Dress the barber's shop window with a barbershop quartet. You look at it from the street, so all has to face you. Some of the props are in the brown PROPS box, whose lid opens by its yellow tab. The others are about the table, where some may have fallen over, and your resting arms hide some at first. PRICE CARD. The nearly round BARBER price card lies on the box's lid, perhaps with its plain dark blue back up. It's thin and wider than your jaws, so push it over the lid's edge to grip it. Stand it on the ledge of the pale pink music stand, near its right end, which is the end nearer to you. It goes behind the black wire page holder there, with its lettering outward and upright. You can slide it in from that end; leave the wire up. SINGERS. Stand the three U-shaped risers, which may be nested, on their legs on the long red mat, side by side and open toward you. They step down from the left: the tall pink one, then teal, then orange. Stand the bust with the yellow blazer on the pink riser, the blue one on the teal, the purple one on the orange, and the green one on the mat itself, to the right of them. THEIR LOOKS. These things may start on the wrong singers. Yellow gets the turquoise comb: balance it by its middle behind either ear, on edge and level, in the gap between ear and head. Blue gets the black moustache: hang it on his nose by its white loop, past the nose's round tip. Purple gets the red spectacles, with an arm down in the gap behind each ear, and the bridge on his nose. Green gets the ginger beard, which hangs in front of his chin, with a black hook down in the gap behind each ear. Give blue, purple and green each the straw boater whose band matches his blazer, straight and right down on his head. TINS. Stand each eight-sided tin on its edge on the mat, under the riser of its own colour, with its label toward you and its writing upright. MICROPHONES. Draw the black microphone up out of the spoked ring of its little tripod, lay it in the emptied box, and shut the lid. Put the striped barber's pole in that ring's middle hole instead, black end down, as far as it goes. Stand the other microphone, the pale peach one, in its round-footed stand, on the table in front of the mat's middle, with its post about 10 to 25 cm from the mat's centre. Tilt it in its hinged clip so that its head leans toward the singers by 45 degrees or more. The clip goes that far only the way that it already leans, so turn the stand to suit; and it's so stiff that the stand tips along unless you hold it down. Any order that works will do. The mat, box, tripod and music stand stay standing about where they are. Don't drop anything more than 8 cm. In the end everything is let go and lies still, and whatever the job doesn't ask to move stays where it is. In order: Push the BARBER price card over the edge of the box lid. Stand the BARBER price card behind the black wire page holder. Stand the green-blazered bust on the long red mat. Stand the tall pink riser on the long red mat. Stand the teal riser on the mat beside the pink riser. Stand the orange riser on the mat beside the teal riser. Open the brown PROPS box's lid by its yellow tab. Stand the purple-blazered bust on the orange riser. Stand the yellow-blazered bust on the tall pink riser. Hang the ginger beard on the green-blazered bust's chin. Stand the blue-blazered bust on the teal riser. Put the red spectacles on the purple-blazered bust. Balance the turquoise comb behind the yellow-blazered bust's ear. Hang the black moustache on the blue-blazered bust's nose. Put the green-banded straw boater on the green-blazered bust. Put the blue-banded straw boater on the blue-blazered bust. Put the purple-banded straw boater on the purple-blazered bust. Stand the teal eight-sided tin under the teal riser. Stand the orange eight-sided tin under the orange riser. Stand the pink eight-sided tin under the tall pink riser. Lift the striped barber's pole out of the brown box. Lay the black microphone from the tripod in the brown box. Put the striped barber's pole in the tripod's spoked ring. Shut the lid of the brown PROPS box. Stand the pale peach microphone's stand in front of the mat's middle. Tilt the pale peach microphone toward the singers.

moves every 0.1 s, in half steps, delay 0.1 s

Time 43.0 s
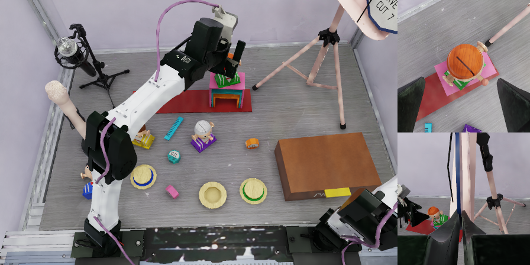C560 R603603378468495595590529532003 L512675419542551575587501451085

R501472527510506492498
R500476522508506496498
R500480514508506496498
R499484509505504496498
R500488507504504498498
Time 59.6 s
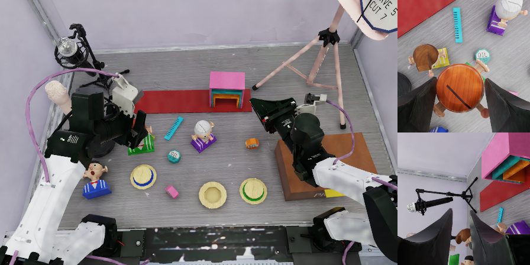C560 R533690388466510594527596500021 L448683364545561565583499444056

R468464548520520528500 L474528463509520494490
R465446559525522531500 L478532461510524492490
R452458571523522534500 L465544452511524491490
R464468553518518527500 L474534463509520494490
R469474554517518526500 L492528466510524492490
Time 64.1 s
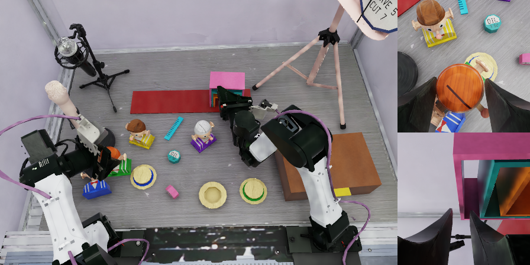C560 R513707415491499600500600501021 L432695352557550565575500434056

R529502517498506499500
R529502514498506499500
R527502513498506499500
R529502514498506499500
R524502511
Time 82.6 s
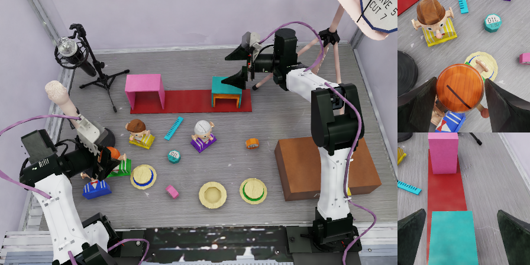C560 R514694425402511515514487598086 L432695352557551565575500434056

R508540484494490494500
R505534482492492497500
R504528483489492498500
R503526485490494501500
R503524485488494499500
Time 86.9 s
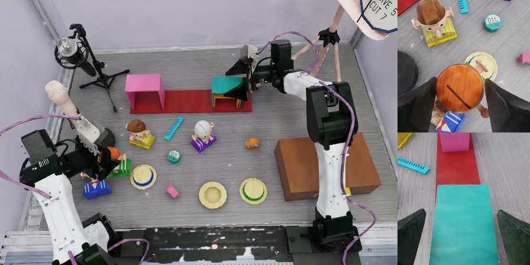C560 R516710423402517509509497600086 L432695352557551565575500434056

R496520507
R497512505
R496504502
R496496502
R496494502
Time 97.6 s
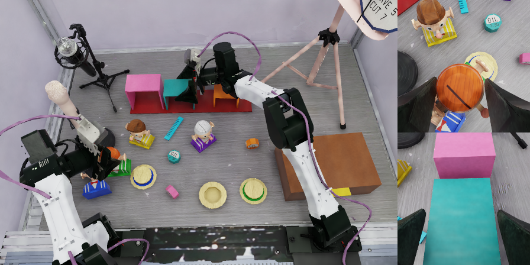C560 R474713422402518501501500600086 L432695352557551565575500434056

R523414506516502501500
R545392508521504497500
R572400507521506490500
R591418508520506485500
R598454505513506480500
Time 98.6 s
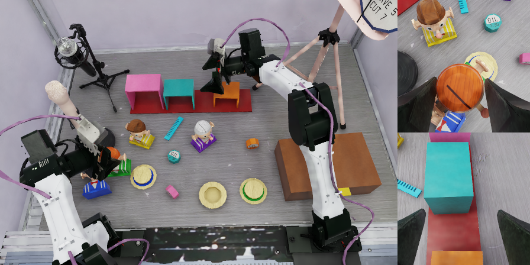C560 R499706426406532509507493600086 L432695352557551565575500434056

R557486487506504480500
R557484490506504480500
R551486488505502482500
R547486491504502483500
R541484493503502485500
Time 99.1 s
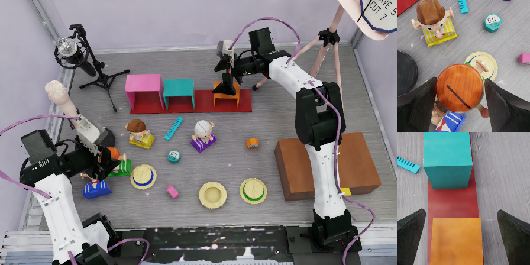C560 R508708425409539510508492599086 L432695352557551565575500434056

R533478493504502486500
R528472495505502489500
R526468498508502491500
R526464501508502491500
R526464501509502489500
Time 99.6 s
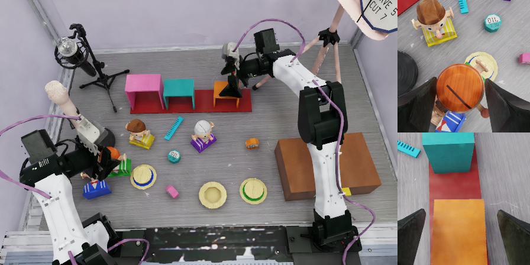C560 R512711424410543510508494599086 L432695352557551565575500434056

R522462500508502491500
R516460498510502492500
R510456499511500495500
R507456500511500495500
R506458499509500497500
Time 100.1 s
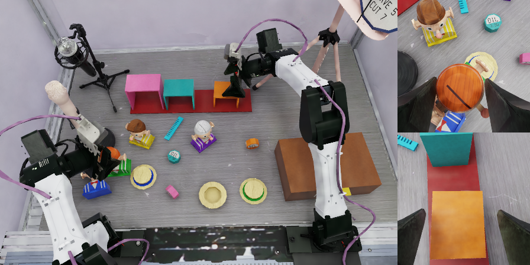C560 R514711424411545511509493599086 L432695352557551565575500434056

R506460499508500496500
R506462499508500496500
R503470502507500497500
R502482504
hold
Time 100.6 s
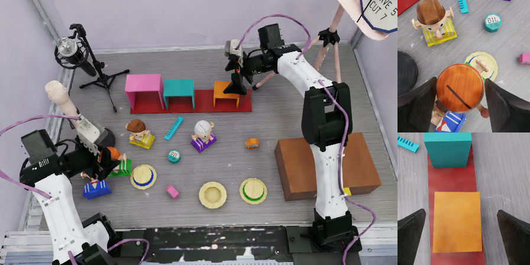C560 R515705424412546513508489599086 L432695352557551565575500434056

R500508500
R500508500
R499508502
R499508502
R499508502
R499508502
R499506502
R499506502
R499506502
R499506502
R499506502
R499506502
R499506502
R499506502
R500508500
R498508499
R500506500
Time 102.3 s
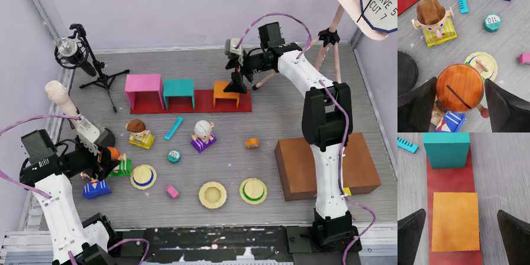C560 R515705424412546513508489599086 L432695352557551565575500434056

R498504499
hold
hold
hold
hold
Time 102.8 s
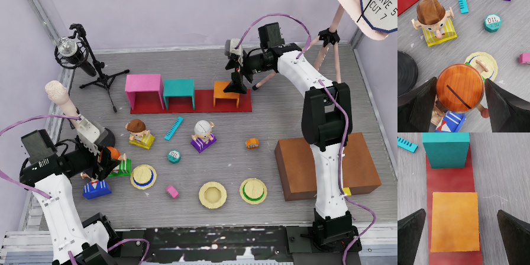C560 R515706425412546513508489599086 L432695352557551565575500434056

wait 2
R499524494493500500500
R496542492489498498500
R496552492487498498500
R497558491485498497500
R498546492487500498500
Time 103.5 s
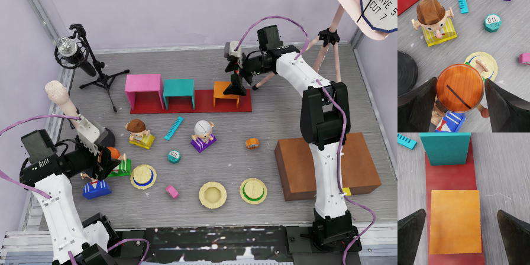C560 R515710425413547511508492599086 L432695352557551565575500434056

R500532493491500499500
R500522493493500500500
R500522493494500498500
R500526493491500499500
R501530491491500499500
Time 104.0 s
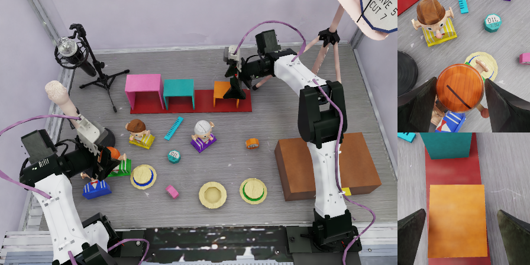C560 R515716424413548510508495600086 L432695352557551565575500434056

R501532491491500499500
R500522493493500500500
R500516493494500498500
R500512493
R500510493
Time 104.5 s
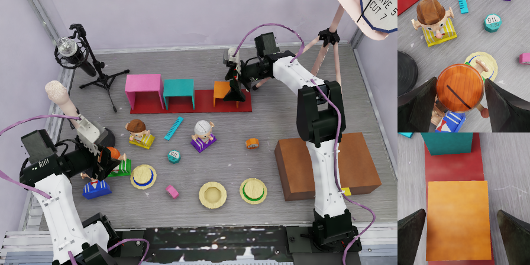C560 R515718424413549509508497600086 L432695352557551565575500434056

R500510493
R500508493
R500508493
R500508493
R500508493
R500506493
R502506494
R501506496
R501504496
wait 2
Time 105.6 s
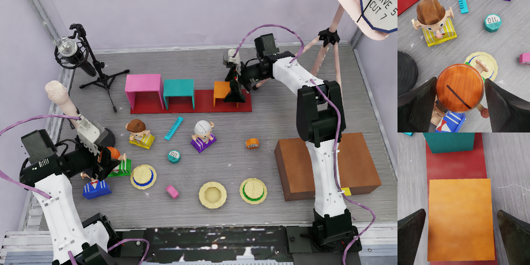C560 R515720423413550508509499600086 L432695352557551565575500434056

hold
hold
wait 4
R499498502502498501460
R499498502502498501460
R499498502502498501460
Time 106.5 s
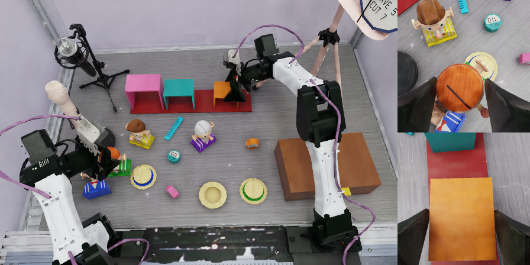C560 R515720423414550507508500600070 L432695352557551565575500434056

R499496502502500501460
R499496502502500501460
R499498502502500501460
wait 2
R499482502504500501490
R499466502508500503490
R474444502512496503490
R448424502516494506490
R428420500518490505490
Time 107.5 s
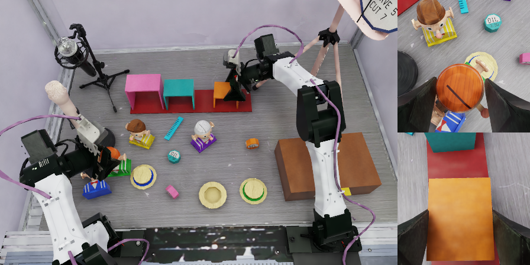C560 R514720423413550507508500600070 L432695352557551565575500434056

R421418503518490505490
R433422510517492507490
R453440512512498503490
R472458513506500502490
R485482512
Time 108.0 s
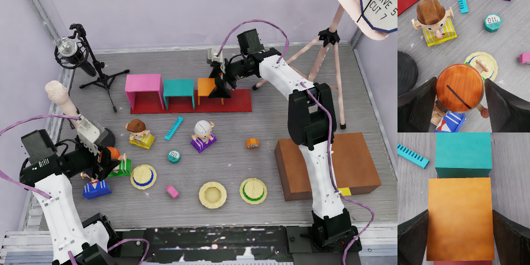C560 R501711421412547504500492600070 L432695352557551565575500434056

R491496511500502500490
R496506507498504499490
R497508508497504498490
R497508508
R497510508
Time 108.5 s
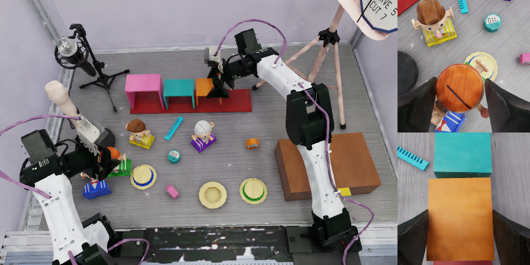C560 R500713421412548503500494600070 L432695352557551565575500434056

R497504508
R497498508
R497496508
R497496508
R496494509
R496494509
R497494508
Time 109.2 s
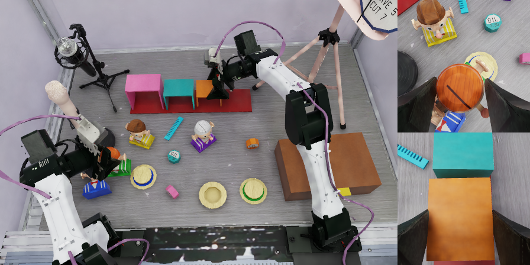C560 R500714421413548503501495600070 L432695352557551565575500434056

R497494508
R497494508
R498496506
R499496504
R501496503
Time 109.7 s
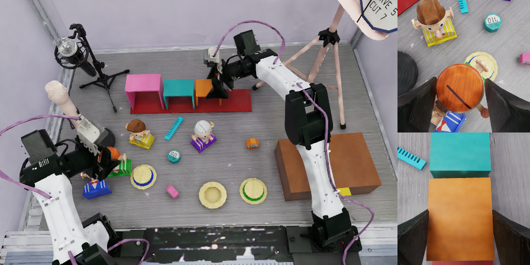C560 R499714422412548504501494600070 L432695352557551565575500434056

R499496502
R499494502
R501494503
R501494503
R501494503
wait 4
R503512499496500499490
R504520501494500498490
R506524499492500497490
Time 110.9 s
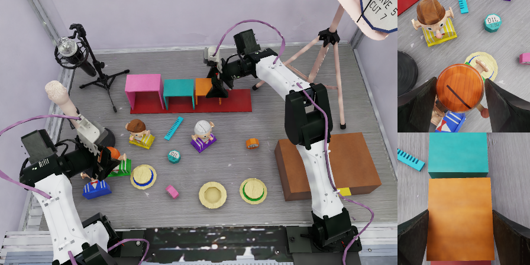C560 R499713423412548504501494600070 L432695352557551565575500434056

R508528496491500496490
R509526494491500496490
R509520494492500497490
R509520494492500497490
R509520494491500496490
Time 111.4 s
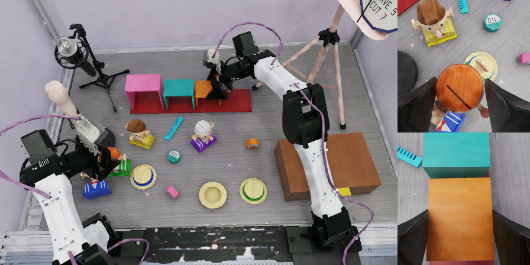C560 R499717423413549503501497600070 L432695352557551565575500434056

R509520494491500496490
R509516494492500497490
R510512492494500498490
R509508494
R509506494
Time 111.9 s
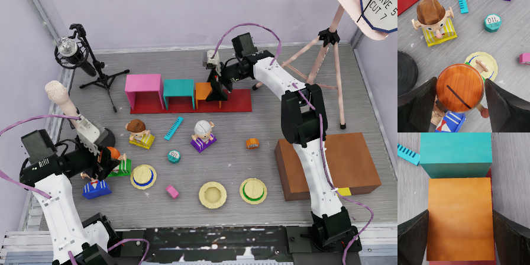C560 R499719423413550502501499600070 L432695352557551565575500434056

R507506493
R507506493
R507506493
R504506493
R504506493
R503504495
R502504497
R502504497
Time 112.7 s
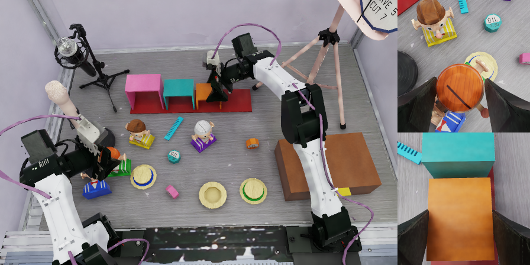C560 R499720422414550501501500600070 L432695352557551565575500434056

R502504497
R502504497
R502504497
R502502497
R502502497
R502502497
R502502497
R502502497
R501502498498500499518
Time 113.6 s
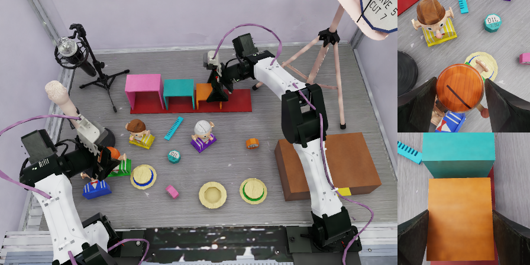C560 R500720422413549501500500600070 L432695352557551565575500434056

R500500500500500500518
R500500500500500500517
R498496503
R495464511509500504500
R496436514516500506500
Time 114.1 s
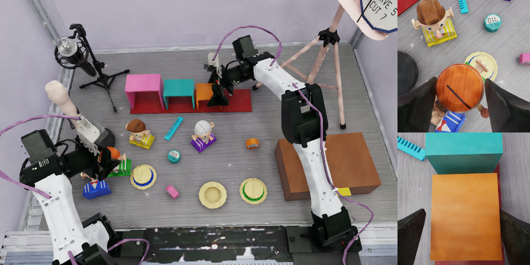C560 R500722421414550499500503600086 L432695352557551565575500434056

R497406508516500508500
R501378503517500511500
R502366501517500511500
R508364481501502513500
R515378460481504514500
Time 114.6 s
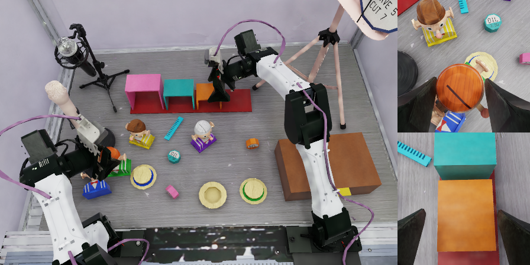C560 R501711421413549502501499600086 L432695352557551565575500434056

R512402457477502513500
R515406445468504512500 L518486495501504496490
R516404436461504512500 L534474489501506491490
R520398427454508510500 L561456488503508485490
R523390422452510511500 L583440488504508479490
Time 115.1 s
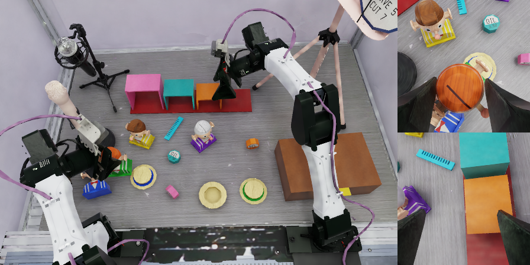C560 R506702412412547495506521597086 L435694351559550564574499432056

R524388425454514510500 L592434499506506477490
R525396423456514509500 L585436514504500479490
R518418437464512507500 L555452522501492484490
R515430445465512505500 L548458537498486484490
R515438450466512504500 L545456547501480484490
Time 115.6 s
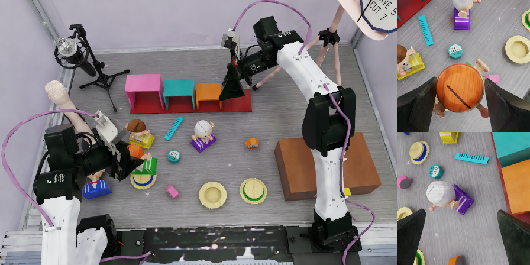C560 R511690401411545492515544588086 L453684348571541557565492425056

R517440449467514502500 L554448553507480486490
R518436447470516502500 L564444560509482482490
R520430448471518500500 L560442572511476483490
R521430451473518501500 L559438581512474482490
R513442466482514502500 L537440571517474485490
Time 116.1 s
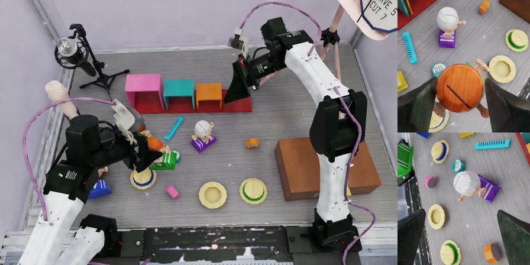C560 R515684393412546492525561575086 L467681352574540554563484424056

R517454468481516499500 L538428576521474483490
R518458466481518497500 L545416581526474483490
R521456461477520494500 L563406586527478482490
R518458473484516494500 L550410572527482482490
R519458475488518492500 L546416579527478482490
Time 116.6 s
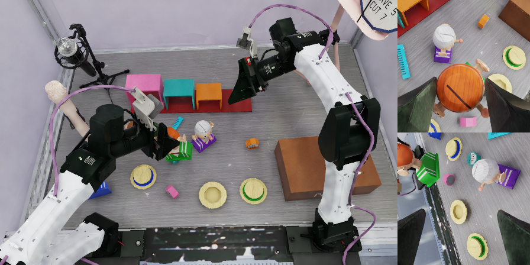C560 R519679386412547494533571563086 L478680360573540555566481427056

R523466472485520490500 L546414582528476480490
R528468466482524488500 L562408590528478480490
R532466466483528486500 L574410595526480479490
R534464467483530486500 L571410598526480479490
R534468467484530484500 L570410600528478480490
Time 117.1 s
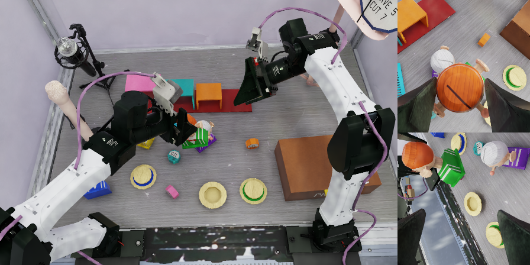C560 R523675381414551498543575551086 L488679369571539559568480430056

R534474470484532484500 L570414600528480480490
R534480470484532484500 L569418599528480480490
R536482471486532486500 L567420601527482482490
R538482472488534485500 L565426601526482483490
R538484475490534483500 L567428601527484485490
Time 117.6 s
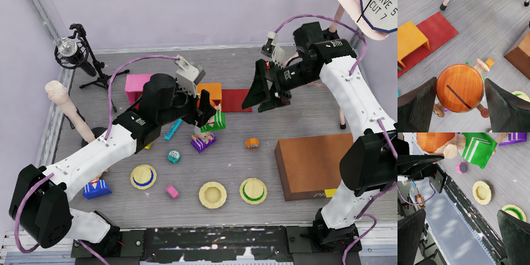C560 R530672373419559507557576532086 L502680384569538562571482432056

R538486475490536483500 L567432598527484485490
R540488476491536484500 L564442596525486488490
R542494477493538486500 L561448596526486491490
R543496478493538486500 L560452598524488492490
R545498480494538487500 L555460597525490495490
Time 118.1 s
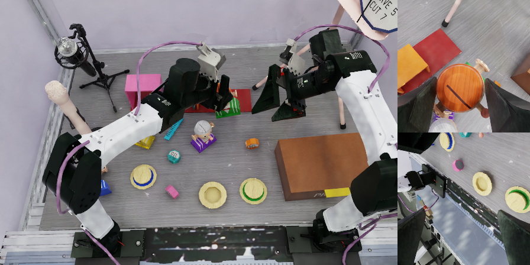C560 R538671366427566517568572513086 L514684397567540563572483433056

R546498485496538488500 L551466597526492498490
R547502483496538488500 L546474593526492501490
R549504485499540487500 L539486589526494505490
R550506483501540488500 L534496586523496508490
R552508484502540489500 L532504582521496512490
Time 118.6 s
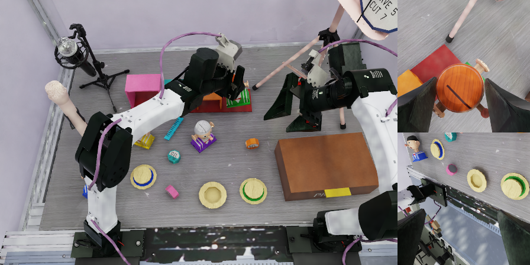C560 R546672359436571529573568494086 L524691410567542562571489431056

R556510485503542492500 L525514577520498513490
R561512485504544493500 L521520572520500516490
R556512492506538494500 L512512561519500515490
R563514489508540496500 L508508546517500511490
R568518488509542497500 L504500537514498507490
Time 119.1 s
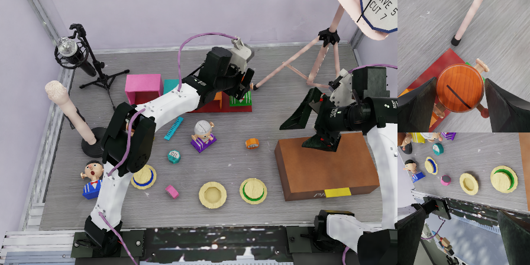C560 R556675353446573541571566477086 L529704418564549559569496428056

R559518491508536498500 L500482532514496500490
R559518487510534499500 L502464533517494497490
R559520484511530502500 L502450533518494495490
R557522483509526504500 L502442533519494493490
R557524476510524507500 L502442533519494493490
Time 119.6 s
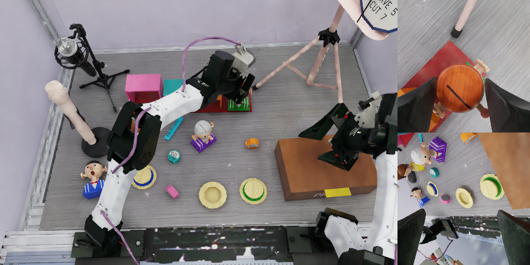C560 R570682347461572557559567456086 L529710418563553557568498427056

R553524471513518509500 L502446530519494493490
R538520475512510508500 L500450529517494492490
R539522473512510511500 L498460525516494494490
R537520474514506512500 L498466521513494494490
R545524472516512516500 L497472515509494497490
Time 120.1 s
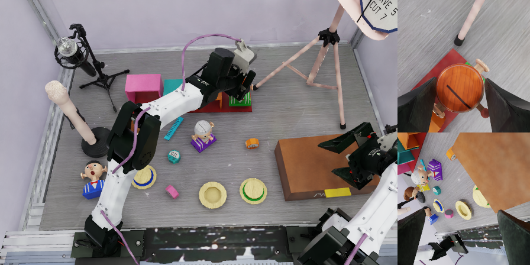C560 R580687341468569565548571448086 L530707420563549560568500427056

R545524472515510517500 L499478509507496497490
R539522473519506518500 L501482503
R539518473520506516500 L500486500
R546520471522510517500 L501488498
R553524468521510519500 L502490497
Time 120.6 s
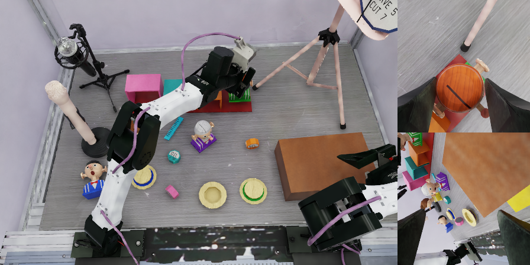C560 R592695334470561573525579445086 L529705422562547563570502429056

R538514480520504513500 L502490497
R539518478518504512500 L501490496
R542522473518506512500 L502490497
R549526470517510518500 L501490498
R542540473515508517500 L499490497
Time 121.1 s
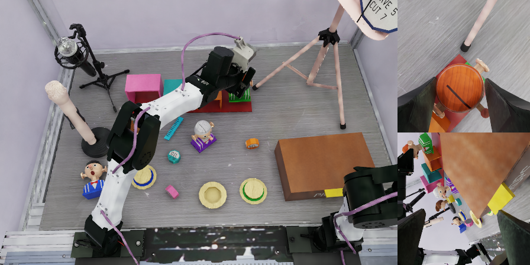C560 R600701328469552580511585449086 L529705422562547563570502429056

R529542481512500508500 L499490497
R524544485507498500500 L499492497
R519542486506498499500 L499496497
R515536488
R510532492 L499506497
